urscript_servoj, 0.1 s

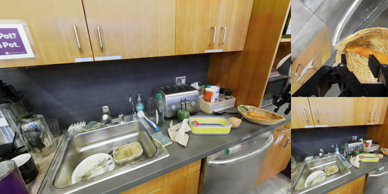R joints -18 -5 -34 -145 11 145 -15, 307 -353 114, 16 5 -99, 72 68 15, 42. Camera -17 600 485, 89 -30 -34, -34 -94 -6
servoj([-0.3178, -0.0889, -0.5931, -2.5375, 0.1990, 2.5264, -0.2687])
rq_move(131)

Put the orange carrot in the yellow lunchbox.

servoj([-0.2817, -0.0612, -0.5308, -2.4912, 0.0116, 2.5085, -0.2877])
rq_move(132)
